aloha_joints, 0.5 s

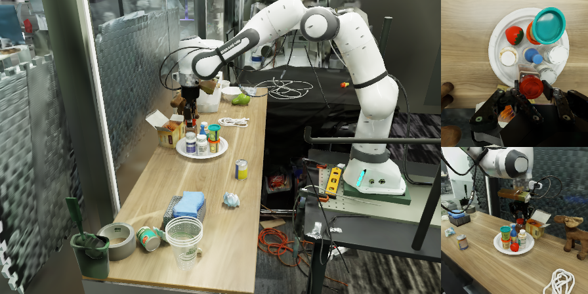R joints -10 33 11 -92 -7 124 -5, 693 -7 116, 0 2 -100, -15 99 2, 44. Camera 201 1320 769, 23 -85 -48, -96 -27 0
[-0.174, 0.570, 0.191, -1.602, -0.115, 2.169, -0.095, 0.53]

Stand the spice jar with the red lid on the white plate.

[-0.177, 0.595, 0.190, -1.597, -0.135, 2.188, -0.088, 0.04]
